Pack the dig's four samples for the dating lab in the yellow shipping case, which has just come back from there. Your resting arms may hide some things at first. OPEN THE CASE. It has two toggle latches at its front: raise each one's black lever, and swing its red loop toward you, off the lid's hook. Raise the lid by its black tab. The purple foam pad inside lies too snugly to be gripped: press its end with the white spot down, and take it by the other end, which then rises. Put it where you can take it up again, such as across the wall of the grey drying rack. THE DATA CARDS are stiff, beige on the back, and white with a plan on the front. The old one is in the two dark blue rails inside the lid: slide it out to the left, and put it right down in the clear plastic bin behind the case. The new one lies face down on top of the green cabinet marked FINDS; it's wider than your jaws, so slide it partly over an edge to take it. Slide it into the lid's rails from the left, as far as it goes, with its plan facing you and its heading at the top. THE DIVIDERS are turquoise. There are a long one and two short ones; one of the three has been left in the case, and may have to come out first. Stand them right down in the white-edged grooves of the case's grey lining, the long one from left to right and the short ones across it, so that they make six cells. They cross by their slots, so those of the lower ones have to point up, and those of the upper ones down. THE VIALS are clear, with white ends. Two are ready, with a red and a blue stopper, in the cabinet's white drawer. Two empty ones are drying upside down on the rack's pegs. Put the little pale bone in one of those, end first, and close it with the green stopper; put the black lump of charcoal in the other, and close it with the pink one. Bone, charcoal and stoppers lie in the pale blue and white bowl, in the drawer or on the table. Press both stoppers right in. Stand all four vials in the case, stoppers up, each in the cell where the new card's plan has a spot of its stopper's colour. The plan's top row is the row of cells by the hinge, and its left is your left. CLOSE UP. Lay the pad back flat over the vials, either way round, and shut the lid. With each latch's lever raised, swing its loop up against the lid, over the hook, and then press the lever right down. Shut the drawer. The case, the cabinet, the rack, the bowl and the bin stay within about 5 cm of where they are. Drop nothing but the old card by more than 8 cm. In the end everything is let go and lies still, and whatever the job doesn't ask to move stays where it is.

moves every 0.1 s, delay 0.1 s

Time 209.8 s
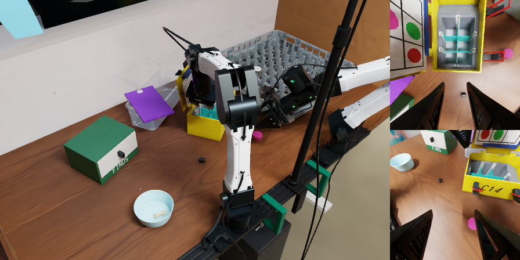C542 R558689469428570503508504600069 L503685483502593538596509474037

R542479478503499486500 L432530462512468501500
R532480492503501494500 L434530465514461497500
R521483499502503499500 L438527463515457494500
R510491503502504500500 L440517457517455494500
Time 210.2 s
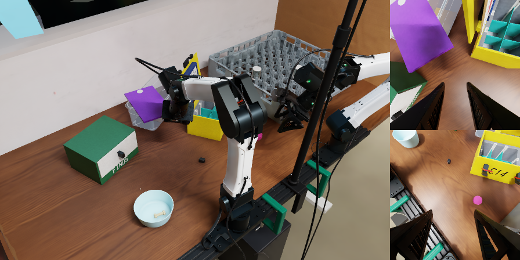C542 R570683462437578502505501600069 L478695474481584551598514513037

R504497503501503500500 L441512451518454495500
R501499503 L444506441517453498500
R502500503 L447503435516453499500
R502500502 L451502435513456501500
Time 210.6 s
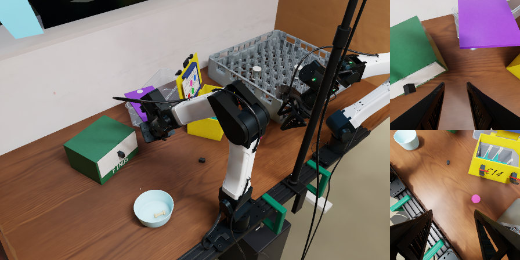C542 R571682462437578503506501600069 L457697459456572553581506559037

R502500502 L454501438511459502500
R501500502 L469508460507472500500
L480513479503483499500
L492514491500492498500
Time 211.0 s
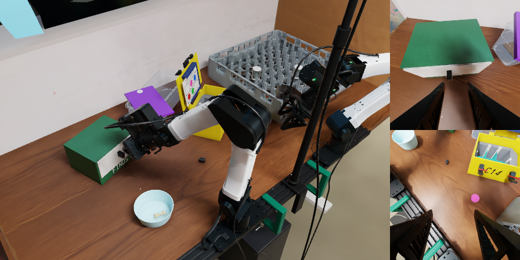C542 R571682463437578504507500600069 L444696447438564545559501581037

L497515491498495497500
L498508491499496498500
L499506492499496499500
L499506492499496499500
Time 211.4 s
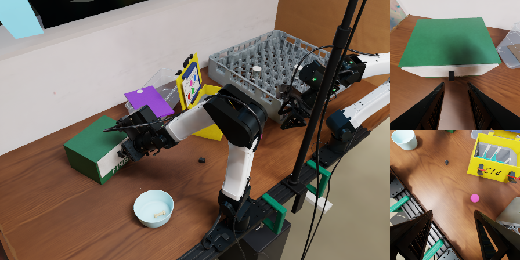C542 R571682463437578504507500600069 L443698447438566543558500582037

L499506492499496499500
L499506492499497499500
L500506494
L501505496
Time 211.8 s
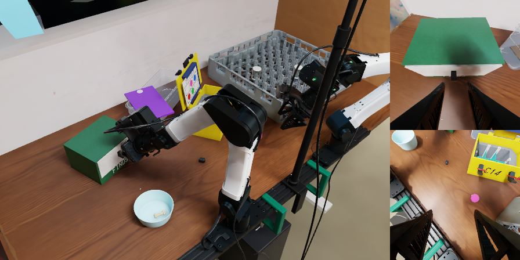C542 R571682463437578504507500600069 L443699445437566541555500584037

L501503499
hold
hold
hold
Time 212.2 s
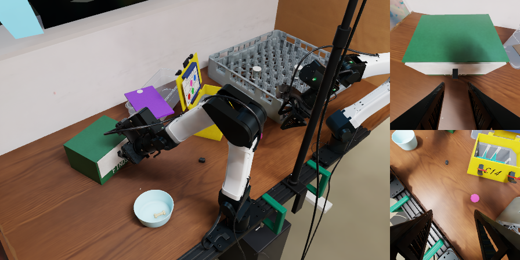C542 R571682463437578504507500600069 L443700445437566541555500584037

L495506503
L489513506
L486518508
L483516509
L486504508
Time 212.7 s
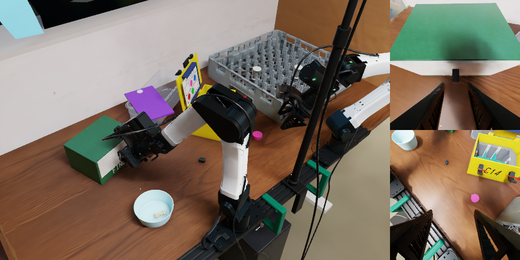C542 R571682463437578504507500600069 L441708446439568539554500584037

L488493507
L489485508502501504500
L489484508502501504500
L489484508502501504469
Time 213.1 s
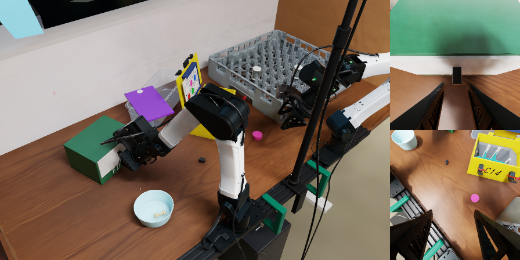C542 R571682463437578504507500600069 L439709447439568539554500584037

L493489505501500502469
L497495502500500501487
L498496502500500501495
L498496502500500501495
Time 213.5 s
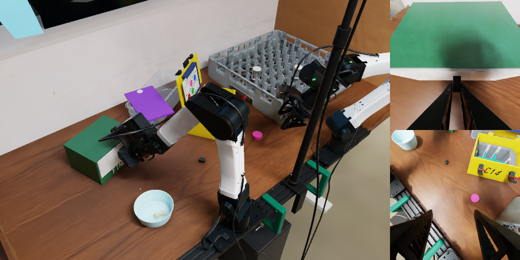C542 R571682463437578504507500600069 L438707447438567540554500584012

L498496502501500501495
L504496498
L511497494
L522497487
L532498480
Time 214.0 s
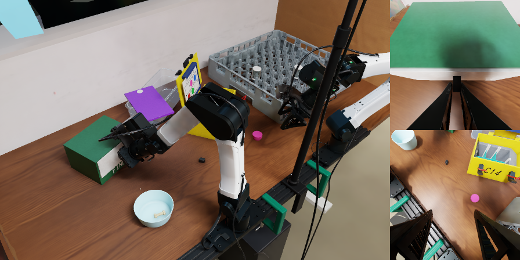C542 R571682463437578504507500600069 L439707446438567540554500584012

L538498477
L538498476
L538498476
L538498477
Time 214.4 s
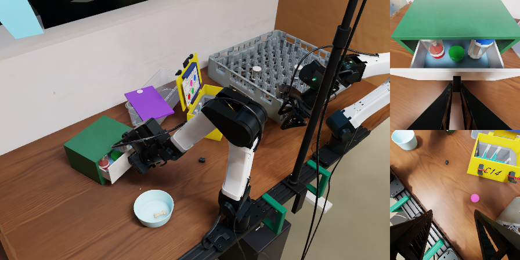C542 R571682463437578504507500600069 L450707439438568540554500584012

L536497478
L533497480
L528497483
L523497486
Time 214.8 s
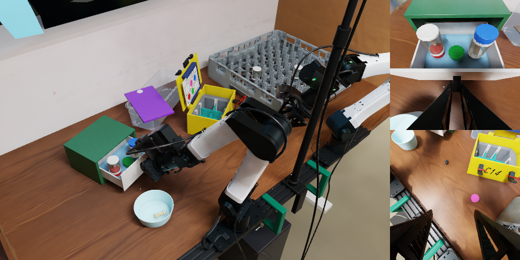C542 R571682463437578504507500600069 L461707433438568539554500584012

L515497491
L508497496
L504497498
L504497499
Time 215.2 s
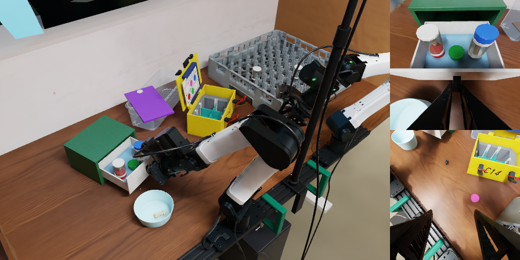C542 R571682463437578504507500600069 L463707431438568539554500584012

L504497499501501502522
L504498499501501502522
L504501498500501501514
L507511497498501497500
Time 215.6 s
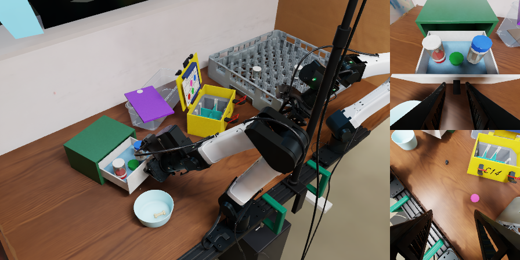C542 R571682463437578504507500600069 L463703431435564541554500584033

L511508494498501496500
L514501492498500497500
L514482492
L513467493
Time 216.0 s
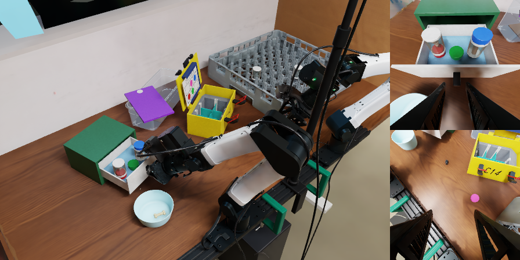C542 R571682463437578504507500600069 L467704428438568539554501584033

L500461501499501497527
L484454511498501496527
L472469519493501488513
L467487522488500481500
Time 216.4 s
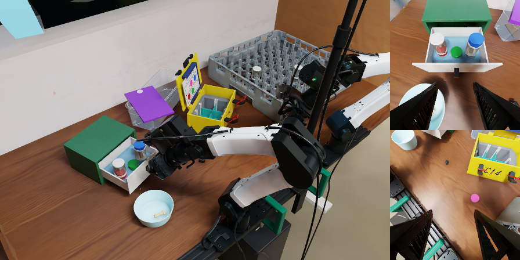C542 R571682463437578504507500600069 L468695428443574536554501584059

L471498519490500483500
L477497515494500489500
L486492510498500496500
L490492508
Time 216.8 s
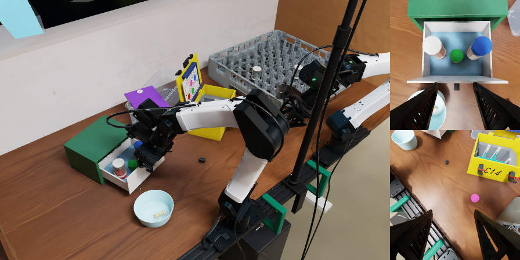C542 R571682463437578504507500600069 L460695433460588525554501584059

L495495505
L496496504
L496496504
L496496504
